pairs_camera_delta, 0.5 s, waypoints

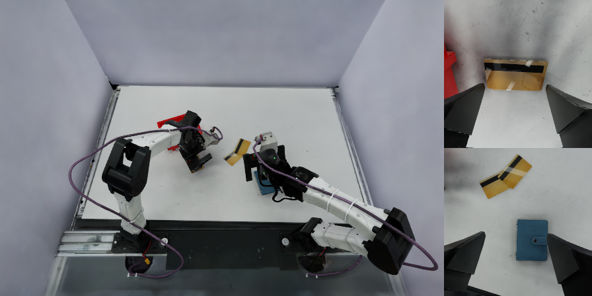R 142 65 910, -20 -32 93, 96 -23 13, 95. L -126 49 1042, 27 38 89, 47 75 -46, 93. Camera 946, 0 -51 -86

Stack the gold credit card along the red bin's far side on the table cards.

R: position x=+0 y=+0 z=+0 rotation rx=+0.0 ry=+0.0 rz=-0.1 | L: position x=-8 y=-61 z=-79 rotation rx=+2.6 ry=-13.7 rz=-28.6 grip=+1
